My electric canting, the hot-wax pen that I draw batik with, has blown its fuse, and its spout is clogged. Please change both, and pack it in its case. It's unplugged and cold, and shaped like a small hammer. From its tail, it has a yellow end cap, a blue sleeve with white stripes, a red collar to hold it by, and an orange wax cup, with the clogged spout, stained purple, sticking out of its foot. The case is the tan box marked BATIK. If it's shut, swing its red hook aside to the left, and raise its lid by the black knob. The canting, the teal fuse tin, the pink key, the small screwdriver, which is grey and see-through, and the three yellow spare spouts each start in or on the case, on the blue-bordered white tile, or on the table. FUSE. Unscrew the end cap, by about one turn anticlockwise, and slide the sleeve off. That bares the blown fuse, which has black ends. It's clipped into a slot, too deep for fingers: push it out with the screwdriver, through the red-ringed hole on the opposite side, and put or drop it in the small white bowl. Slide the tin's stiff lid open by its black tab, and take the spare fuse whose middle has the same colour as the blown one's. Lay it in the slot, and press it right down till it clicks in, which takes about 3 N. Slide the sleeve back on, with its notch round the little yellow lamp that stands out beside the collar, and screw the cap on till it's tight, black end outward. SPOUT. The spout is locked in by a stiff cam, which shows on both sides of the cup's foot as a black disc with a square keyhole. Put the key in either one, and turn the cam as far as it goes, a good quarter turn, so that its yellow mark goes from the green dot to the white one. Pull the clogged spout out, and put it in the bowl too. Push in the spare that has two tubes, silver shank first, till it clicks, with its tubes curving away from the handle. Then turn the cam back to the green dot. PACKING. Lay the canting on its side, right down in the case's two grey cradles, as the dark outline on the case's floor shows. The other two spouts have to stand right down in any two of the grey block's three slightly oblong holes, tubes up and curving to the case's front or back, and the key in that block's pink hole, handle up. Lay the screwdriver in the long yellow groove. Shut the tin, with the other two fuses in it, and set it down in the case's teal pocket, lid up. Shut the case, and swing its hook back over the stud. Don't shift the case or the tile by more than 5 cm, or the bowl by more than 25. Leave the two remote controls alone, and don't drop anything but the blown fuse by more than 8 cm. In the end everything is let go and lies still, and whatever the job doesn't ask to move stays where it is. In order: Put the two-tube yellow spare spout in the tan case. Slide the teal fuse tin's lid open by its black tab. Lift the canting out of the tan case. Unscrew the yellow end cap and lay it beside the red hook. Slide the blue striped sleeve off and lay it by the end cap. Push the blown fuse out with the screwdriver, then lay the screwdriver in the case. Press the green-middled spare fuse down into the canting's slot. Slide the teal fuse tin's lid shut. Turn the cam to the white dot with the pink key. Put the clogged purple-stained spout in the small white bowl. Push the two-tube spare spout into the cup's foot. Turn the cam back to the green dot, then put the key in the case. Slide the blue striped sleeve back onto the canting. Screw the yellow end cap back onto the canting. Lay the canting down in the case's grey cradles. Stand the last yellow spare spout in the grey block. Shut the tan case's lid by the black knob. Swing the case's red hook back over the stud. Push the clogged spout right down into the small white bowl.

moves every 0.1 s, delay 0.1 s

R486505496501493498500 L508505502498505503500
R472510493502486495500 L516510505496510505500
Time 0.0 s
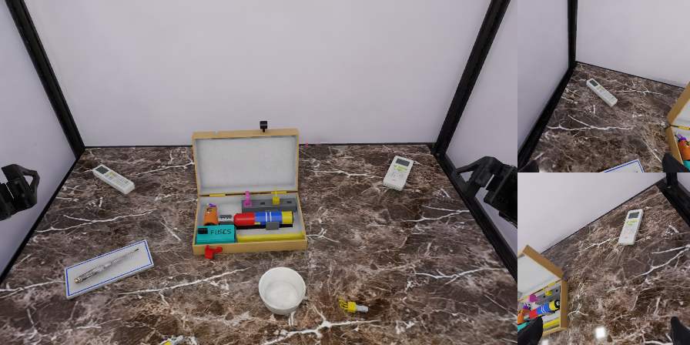C541 R595607364484548586585552487096 L395597358493540591596478517095

R471511492502485495500 L517511505496510506500
R465509492504482493500 L520515507494513507500
R464504492507480492500 L522518508493515508500
R469502494507483493500 L518514507494512507500
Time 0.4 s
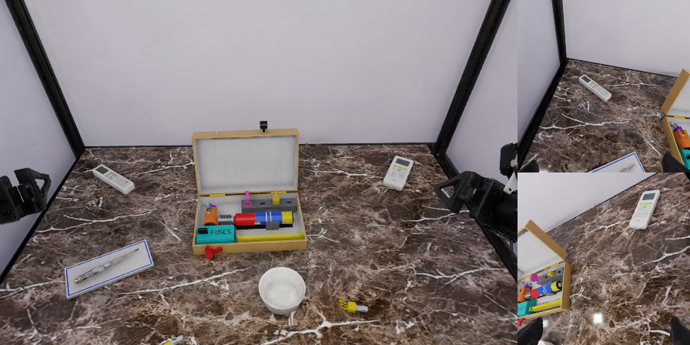C541 R585613360471552581588548500096 L400600359500543590598483508095

R467503494508482492495 L521515508493514508500
R466502494509481492495 L524515507493516509500
R470500495508483493500 L520512506495514508500
R468502495509482492494 L522511506495515508490
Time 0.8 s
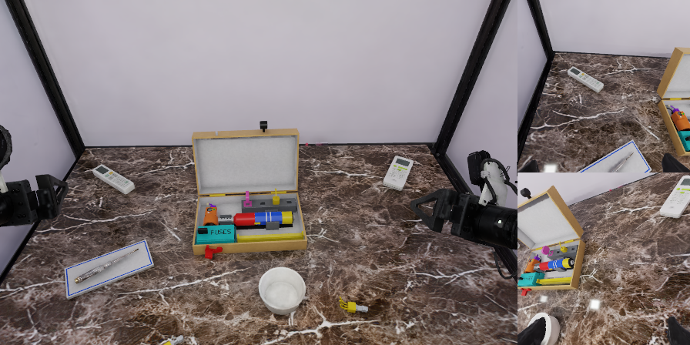C541 R574617357459553574588543519092 L406605362508550586599490497095

R466502496509481492494 L523508506496516508490
R470502496508484493500 L521506505497514506493
R467503496508483493493 L523506506497515507493
R466504496509482493493 L524504506497516507493
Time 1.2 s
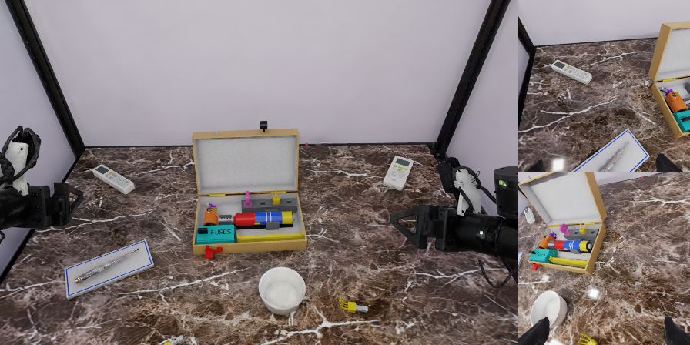C541 R565619354449553568586537535084 L411609363514556582599496486083

R471502497509484494495 L521500505498514506500
R468503496509483494493 L522500507498515507493
R465502496509481494493 L524499508498516507494
R468501496509484495500 L522496507499514506500
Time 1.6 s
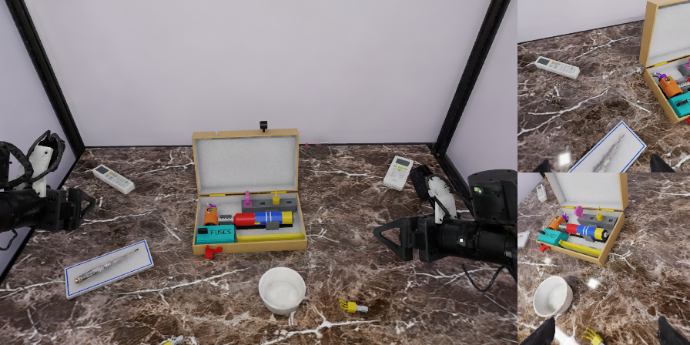C541 R555623352441555560580531551074 L416613365520562576597502474073

R465502495509482495493 L523499507498516506493
R463502495509481495493 L524501507497516507493
R468499496509483496500 L521497506499514505500
R465500495509481496493 L524498506498516506494
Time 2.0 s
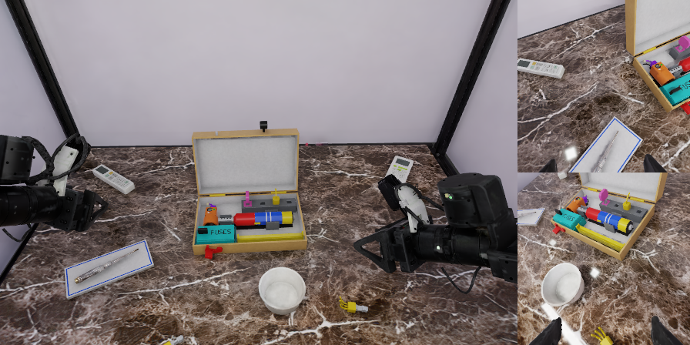C541 R546628349436559549572525564067 L422617367524568569592506462067

R461496494510479496494 L525499506498517506494
R464492495510482498500 L522497506499515505500
R459491494510479498493 L524500506498516505493
R456489495510478499493 L524502506497516506493
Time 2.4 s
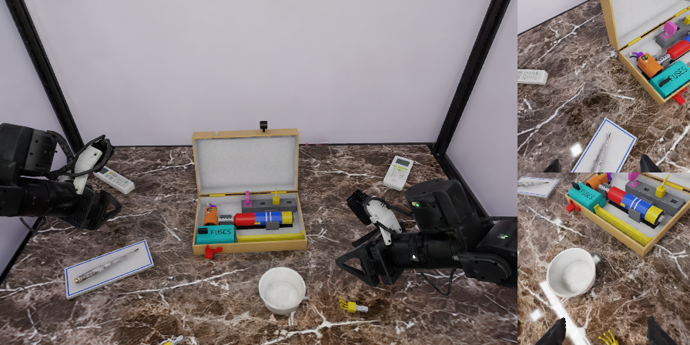C541 R538634346434564540563518576059 L427619369528573563587509451059

R461486497510481501495 L522499506498514505500
R458490494509479500493 L524501506497516505493
R456491492509477500494 L524502505496517506493
R460489494508480501500 L522499505497515504500
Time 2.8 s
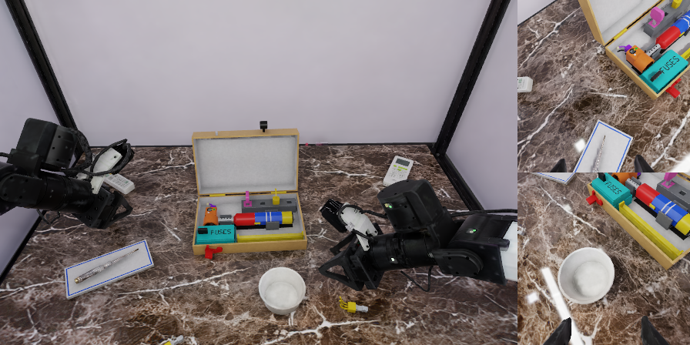C541 R528636344431566529549513586049 L433622371530578555579512440049

R457491492508478500493 L524502505496516505494
R457493490508477499493 L525504503496517506494
R461491491508479500495 L522502503497515505500
R459496489507478499493 L524504503496516505493
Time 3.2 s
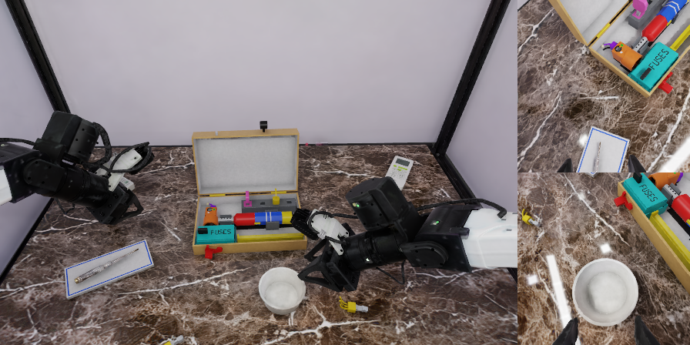C541 R517638342430569518533508594043 L439625374532582547570514430043

R460500487506477498493 L523505503495516505493
R464497489505480499500 L521502503496514504500
R462500486504478498494 L523504503495515505493
R462502484504476496494 L523506501494517506493
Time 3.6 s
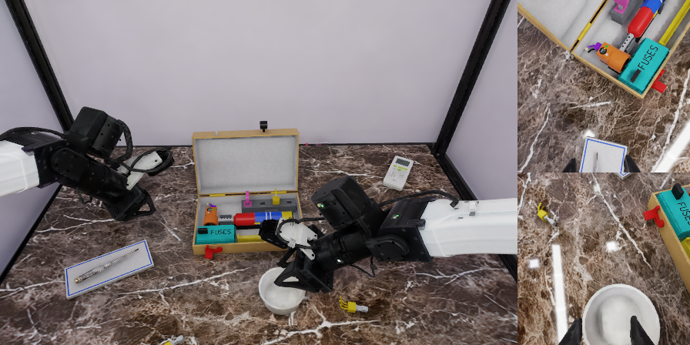C541 R507641341430571509517504598034 L444628375532586540561514422035

R467499485504479497500 L521503501495515504500
R464503483504477496500 L522507501495516505500
R466506481503476495500 L522509500494517506500
R470503484502479496500 L520504500495515504500
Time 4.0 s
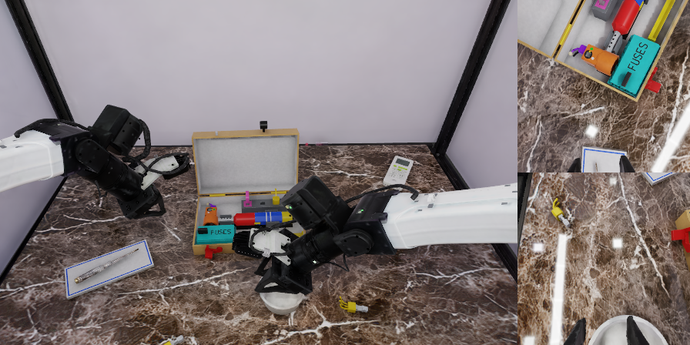C541 R497644338434575499499500600031 L450631377530590531550513414030

R467506482502478495500 L522507501494516505500
R468508479502476494500 L521509499493516506500
R472504481502479496500 L519506499494514505500
R470508479501477495500 L520510498493515505500
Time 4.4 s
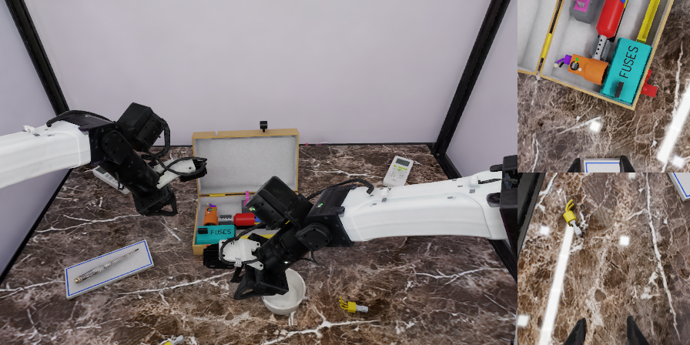C541 R485647337439578490480497598031 L456635380528593524537512408030

R472511477501476493500 L519512496492516506500
R474506481501479495500 L516507498493514505500
R475509479501479494500 L517510497493515505500
R482511477500479493500 L514511494493514506500
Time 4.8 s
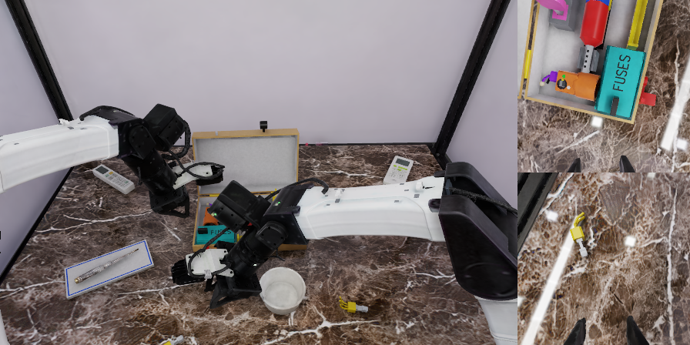C541 R477651334446582482464496593031 L461639382525596516526509404030

R479508479500480494500 L514510495493514505500
R487506481499484496500 L511507494494511504500
R494508480498485495500 L507506493494510504500
R497506481498487495500 L505505493495509503500
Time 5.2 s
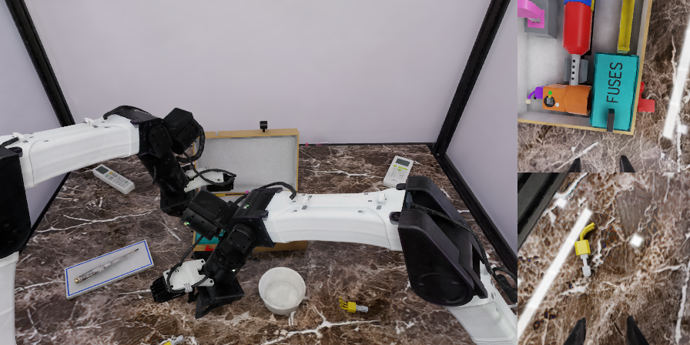C541 R471655331454586477451497587031 L464642382521597509517506402030

R492503484498487497500 L506504494495509503500
R493504483498488497500 L506506493495508503500
R496504482497489497500 L505505493495507503500
R497503483497490497500 L504504493496507502500
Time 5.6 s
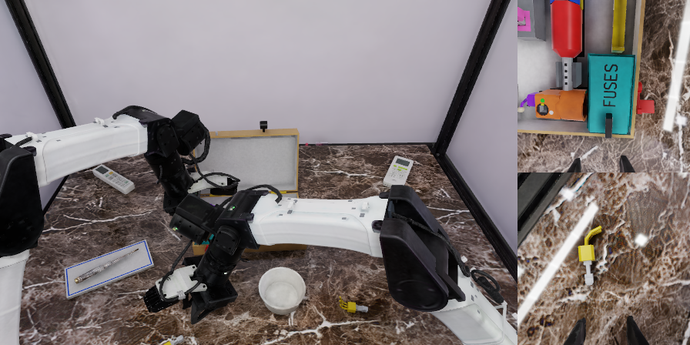C541 R467658331458587475444497583031 L465644382519598506511504401030

R496502483497491498500 L504503494496507502500
R495501484497491498500 L504503495496506502500
R497501484497492498500 L504502495496506502500
R499499485497493498500 L503501494497505502500
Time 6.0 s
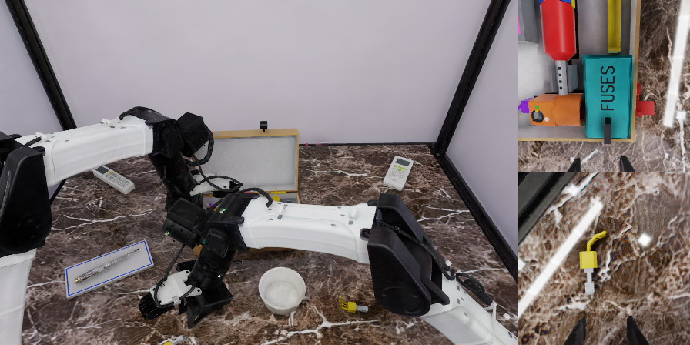C541 R465659330460588473440498580031 L466646383518598504508503400030

R502498486497494499500 L502499493497504501500
R502496487497495499500 L502498493497503501500
R501495488497496500500 L502498494498503501500
R501495488497496500500 L502498494498502501500
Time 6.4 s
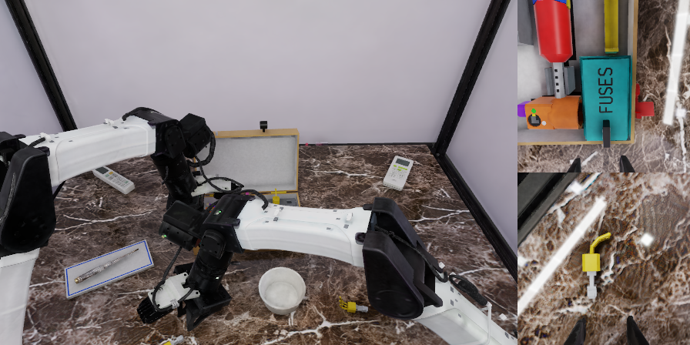C541 R466660329463588472439499579031 L466646382518598503506502400030

R500496490497497501500 L502499495
R499496492498497501500 L501500496
R499497496
R499498499
